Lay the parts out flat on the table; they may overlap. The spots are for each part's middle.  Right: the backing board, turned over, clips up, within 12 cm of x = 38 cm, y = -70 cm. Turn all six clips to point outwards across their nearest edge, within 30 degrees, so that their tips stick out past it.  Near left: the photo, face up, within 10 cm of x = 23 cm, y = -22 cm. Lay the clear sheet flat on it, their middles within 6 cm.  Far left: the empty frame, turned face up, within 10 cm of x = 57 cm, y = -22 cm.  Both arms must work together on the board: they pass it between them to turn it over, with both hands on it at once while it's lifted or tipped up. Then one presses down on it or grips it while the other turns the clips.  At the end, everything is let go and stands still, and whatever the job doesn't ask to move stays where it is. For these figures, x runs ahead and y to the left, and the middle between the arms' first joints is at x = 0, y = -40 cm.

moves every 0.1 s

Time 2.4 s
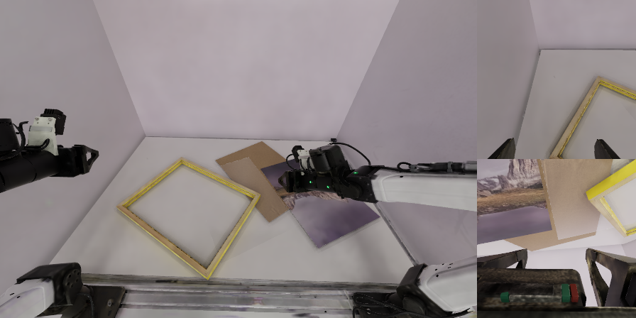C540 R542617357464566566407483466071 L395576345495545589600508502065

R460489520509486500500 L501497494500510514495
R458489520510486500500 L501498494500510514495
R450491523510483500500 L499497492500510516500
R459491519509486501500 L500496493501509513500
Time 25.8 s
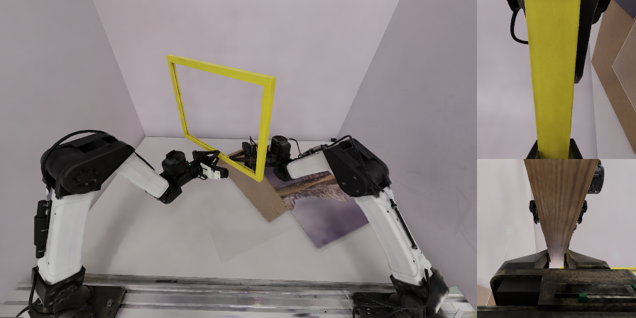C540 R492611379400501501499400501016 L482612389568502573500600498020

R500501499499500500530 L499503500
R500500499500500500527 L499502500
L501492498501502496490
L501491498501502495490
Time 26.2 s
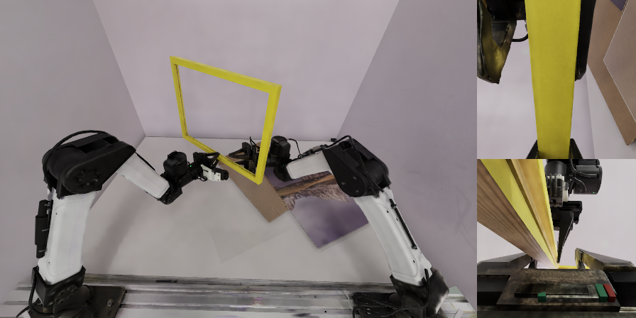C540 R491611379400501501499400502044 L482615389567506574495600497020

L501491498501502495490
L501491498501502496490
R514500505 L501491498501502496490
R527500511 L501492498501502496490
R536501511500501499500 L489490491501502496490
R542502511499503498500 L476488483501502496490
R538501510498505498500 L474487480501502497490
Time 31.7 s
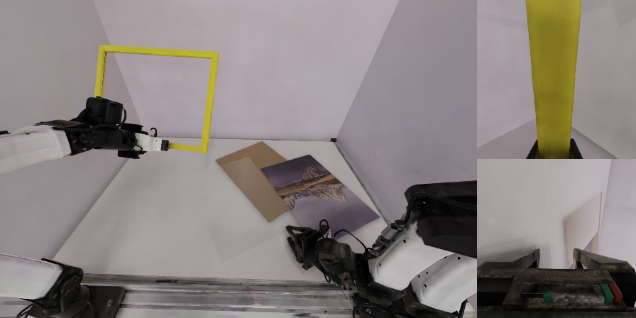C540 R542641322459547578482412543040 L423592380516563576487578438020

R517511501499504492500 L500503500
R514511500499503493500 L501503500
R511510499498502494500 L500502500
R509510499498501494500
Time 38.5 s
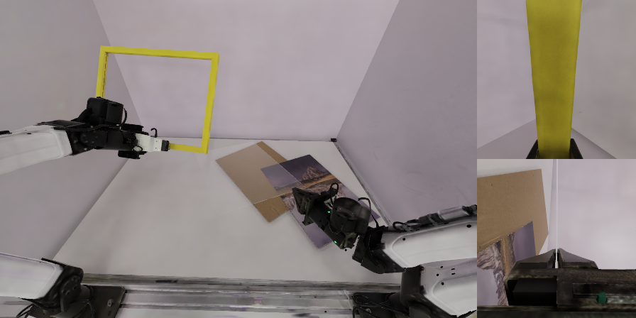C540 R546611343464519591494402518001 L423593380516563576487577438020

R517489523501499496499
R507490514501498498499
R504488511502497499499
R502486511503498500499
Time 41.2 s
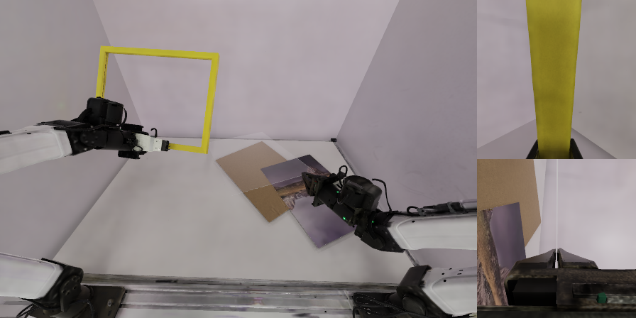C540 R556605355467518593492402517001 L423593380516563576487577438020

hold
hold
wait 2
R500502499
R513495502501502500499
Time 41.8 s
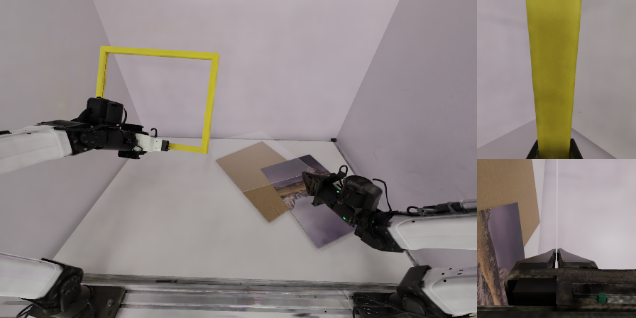C540 R556604355467518593492402516001 L423593380516563576487577438020

R526487505503505500499
R532484505503506500499
R535487504502506499499
R534495503499505498499
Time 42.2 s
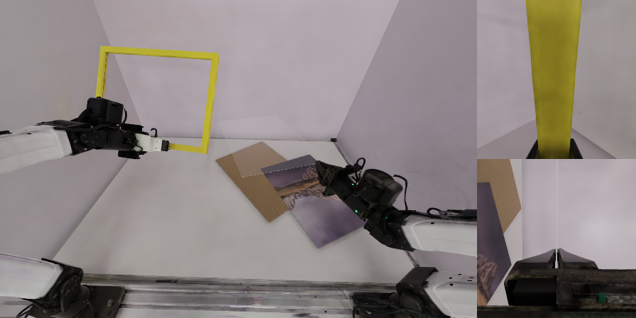C540 R567593358475507597498400506001 L423593380516563576487577438020

R529504502496503497499
R530504503495503497499 L497511502494498500490
R530502503496503497499 L493521505487496501490
R527501503496502497499 L492526506484495502490
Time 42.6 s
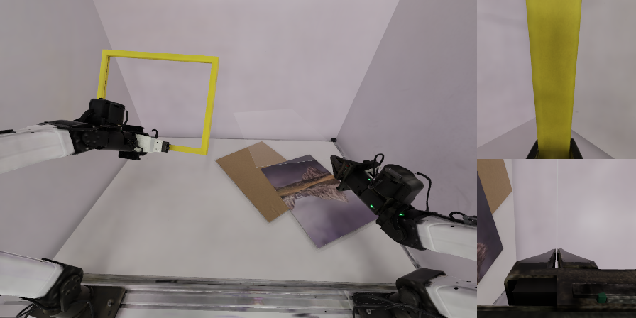C540 R579589359482504598499400504001 L422596380514567573487574434020

R528496505497503498499 L490530508481494502490
R528493506498503499499 L490527507481493501490
R525491507498502499499 L490520507483493501490
R527486508499503500499 L489522507482492501490
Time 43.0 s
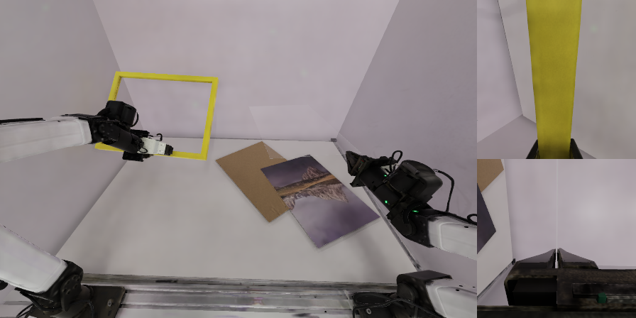C540 R590585361489503599499400503001 L420606383510580560488560421020

R528484509500503500499 L488525505481492502490
R526486508500502500499 L489524504482492502490
R515493506 L488530502479492502490
R503500504497498501499 L487535501476492503490
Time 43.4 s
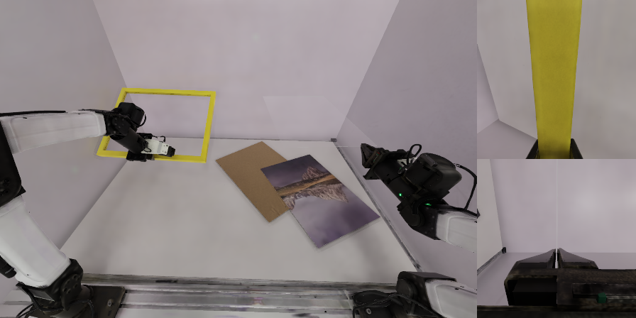C540 R599580362495499600499400499001 L418615386506589546492546412020

R494505503496497501499 L488540500473493503490
R494506503496497501499 L489546496471493503490
R496505503496498501499 L492548489470495503490
R496504503496498501499 L495547485469496502490
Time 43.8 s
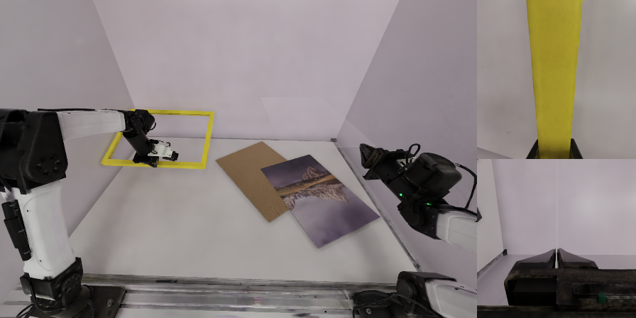C540 R598580362493500600499400500001 L415627389502596527495527404020

R497504503497499501499 L497532484476498502490
R498504502 L498528484479498501490
R499504502 L499525482480498500490
R500504502 L500521486484498500490
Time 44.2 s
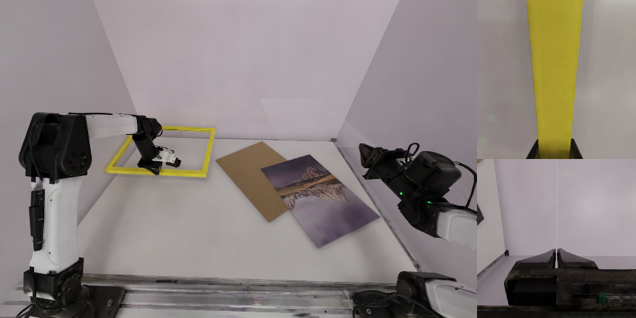C540 R598580362492501600499400501001 L415638389499600509495509400020

R500503501 L499520487488498500490
L499518483490498500490
L499514485492499500490
L500512485493499500490
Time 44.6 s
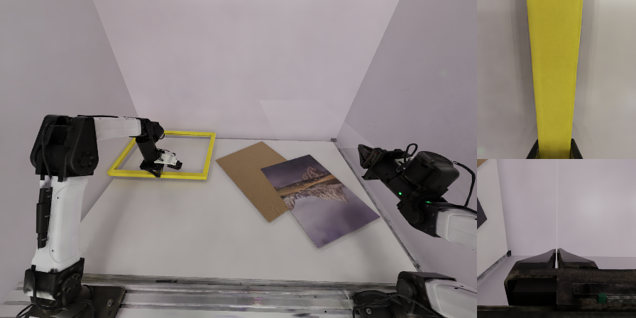C540 R598581363492503600500400503001 L415643389499600505495505400020

L499512485492498500490
L499511484492498500490
L499509485492499500490
L499508485492499500540
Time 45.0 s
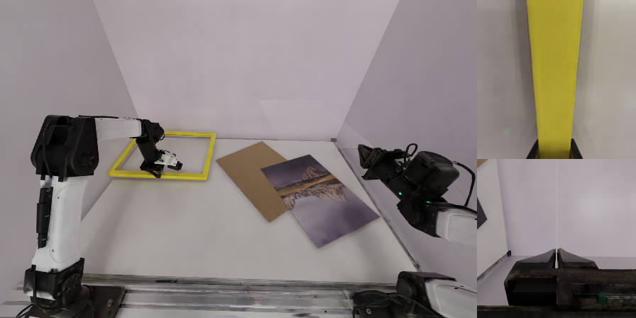C540 R598581363492503600500400503001 L415644389499600504495504400022

L499508485492499500540
L499507485493499500536
L499507486493499500500
L499507486493499500500
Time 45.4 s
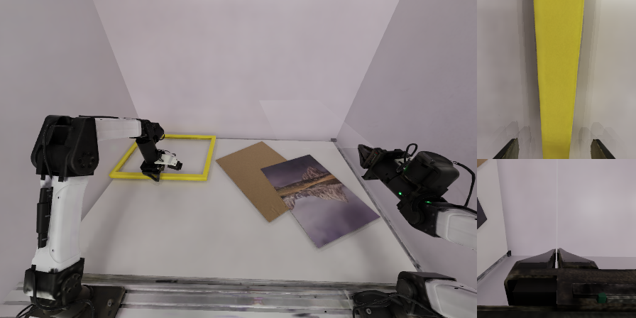C540 R598581363492503600500400503001 L415644389500600504496504400059

L500507486493499500500
L500505489495500500500
L500492493497500500500
L500480496
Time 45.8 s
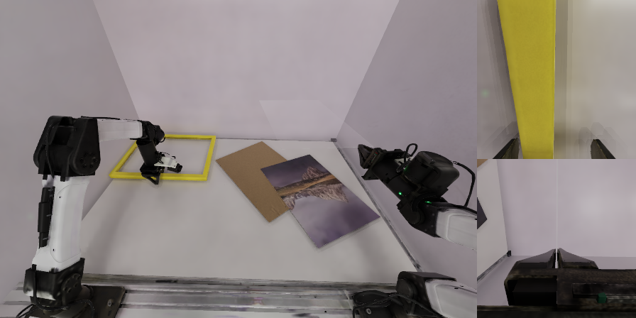C540 R598581363492503600500400503001 L414646386499600498497498400059

L501470498
L502461502
L505455504504500500500
L506455501504500500500
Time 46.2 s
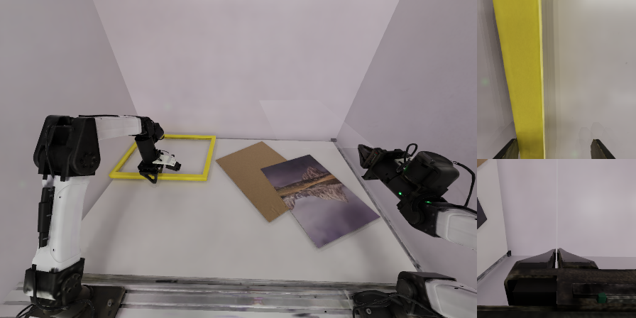C540 R598581363492503600500400503001 L414642384499600494497494400059

L508456500505500500500
L507461502506501500500
L507462504507501499500
L509464505508501499500
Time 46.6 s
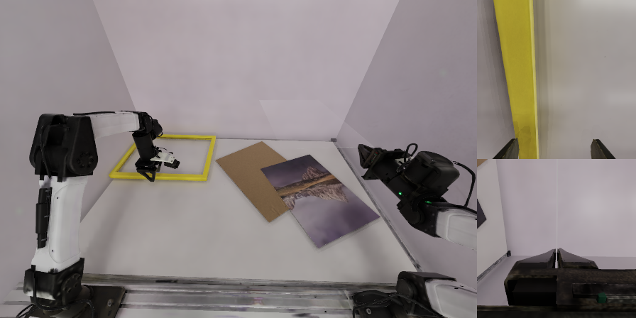C540 R598581363492502600500400502001 L414637382499600492499492400059

L510465505508502499500
L510464505508502499500
L512464505508502499500
L512465505508502499500
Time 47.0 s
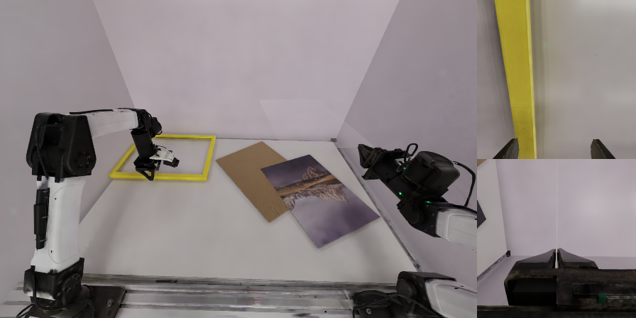C540 R598581363492502600500400502001 L414634381499600492499492400059

L512466505508502499500
L511469506508502499500
L510471507508502499500
L509473508508502499500
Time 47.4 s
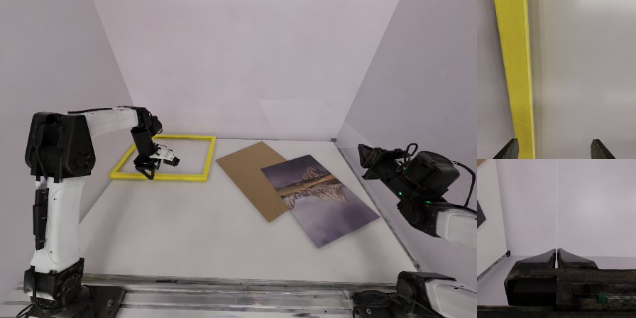C540 R598581363492502600500400502001 L415632380499600491499491400059

L509474508508502499500
L509474509509502499500
L508474509509502499500
L507476508508502499500
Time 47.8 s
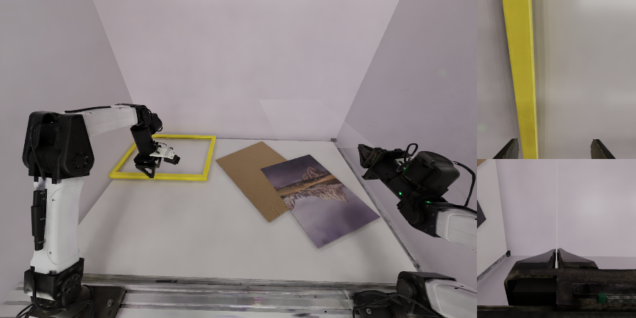C540 R598581363492502600500400502001 L417629381499600495498495400059

L505483507506502499500
L501494503
L499504500
L499507499
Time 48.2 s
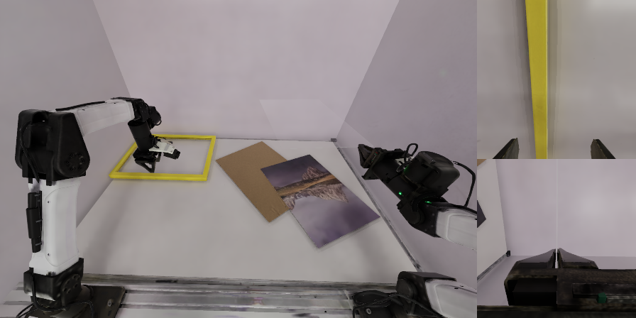C540 R598581363492502600500400502001 L418624383500600500498500400059

L499507499
L499507499
L499507499
L499507499
L499507499
L499506499
L499506499
L513504494502504498500
L528501489506507496500
L539496486509510494500
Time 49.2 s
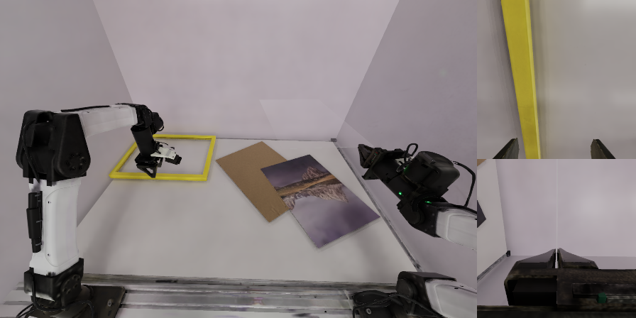C540 R598581363492502600500400502001 L420630378500600496494496400059

L548480491516513491500
L550468498521513489500
L546469499521512488500
L546474498519512489500
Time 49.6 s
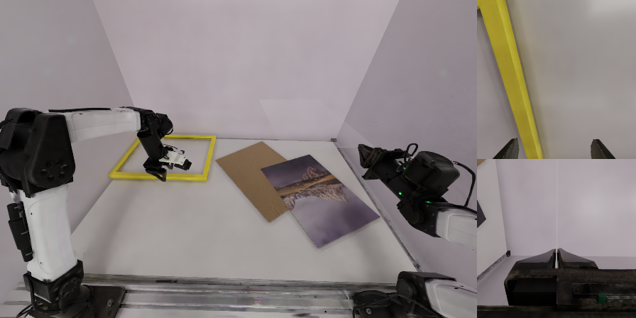C540 R598581363492502600500400502001 L434626373508599507481508402059

L548479496518512489500
L547480497518512489500
L549478496518512488500
L549475497519512487500
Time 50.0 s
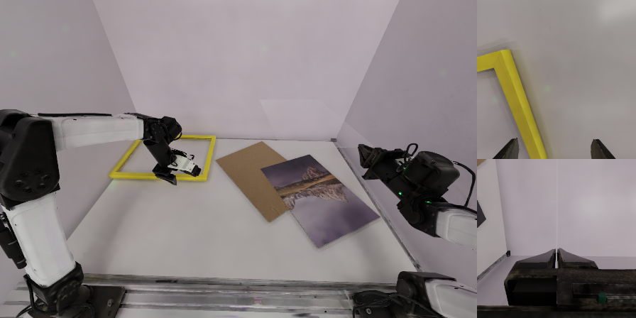C540 R598581363492502600500400502001 L446625368517597515469520407059

L549475497518511487500
L550476496518511487500
L551476496518511487500
L550477495517511488500
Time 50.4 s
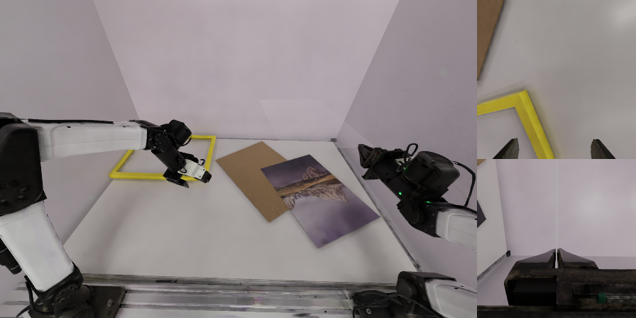C540 R598581363492502600500400502001 L460623363527594522459532414059

L551477494517510487500
L552476495517510487500
L552476494517509487500
L538476500514506488500
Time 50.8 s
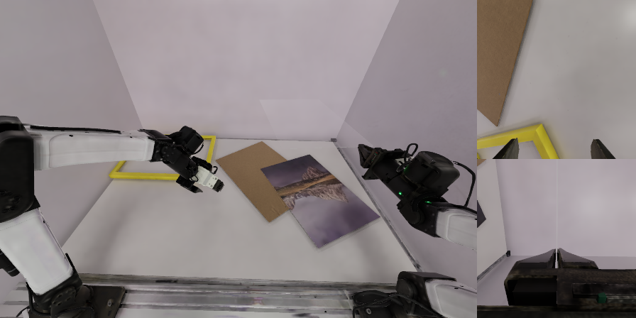C540 R598581363492502600500400502001 L474623358536589527451543424059

L538476500514505488495
L539477499514504488495
L547477495514506488500
L540477496513504489500
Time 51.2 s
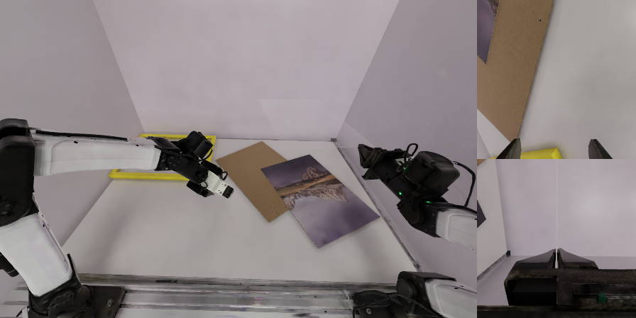C540 R598581363492502600500400502001 L485622354545584529447551432056

L539479498512503489500
L538483500512502490500
L544486497512503490500
L539489497510502491500
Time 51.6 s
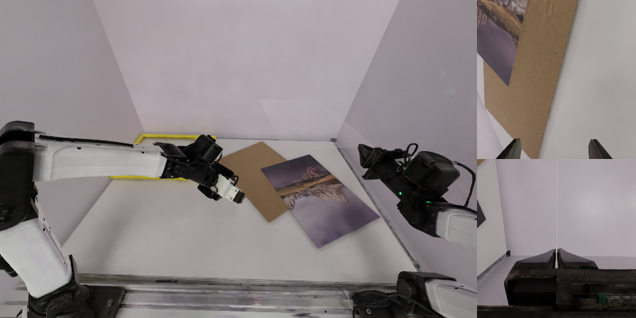C540 R598581363492502600500400502001 L495619349552579531446560441056

L539491498510502491494
L541489500511501490494
L548487498512503489500
L542486498511502490500
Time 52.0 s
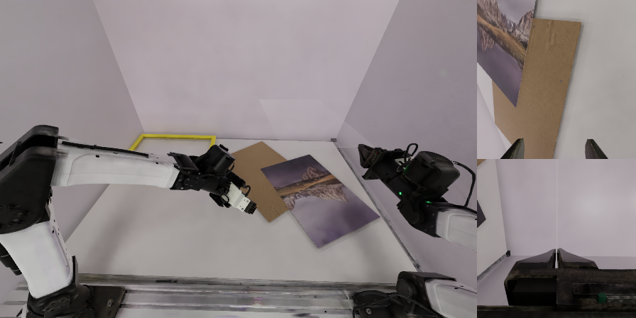C540 R598581363492502600500400502001 L505623345557576531443564448050

L544481500511502489500
L547475503513502487500
L555472501514504486500
L547474501512503487500
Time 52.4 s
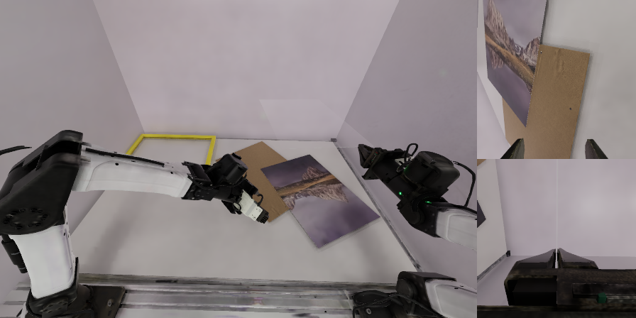C540 R598581363492502600500400502001 L514624341561573532443568453050

L547475500512504487494
L548473500513504487494
L555472499514505486500
L547473499512504487500
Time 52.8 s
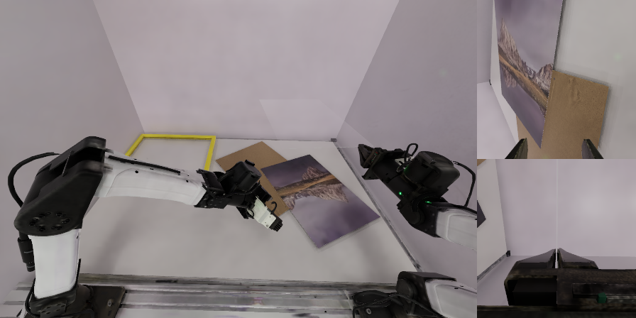C540 R598581363492502600500400502001 L527625337568567531443574463045

L547475497512504487500
L547475498512504486500
L554474497513505485500
L552486497512504486495
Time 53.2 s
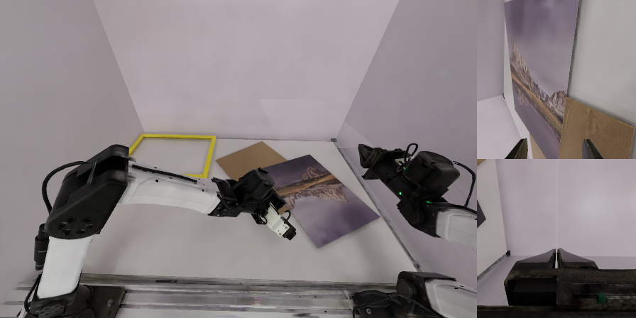C540 R598581363492502600500400502001 L538626333573562529445579472044

L546497499511503487495
L534496503509501488500
L526502508507499489500
L522500511507498489500
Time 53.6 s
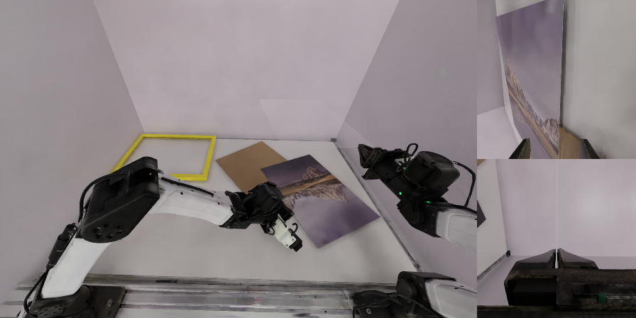C540 R598581363492502600500400502001 L544635331575560528444580477041

L522498511506498488500
L519498510506498489500
L517495509505497489500
L517489509506497489500
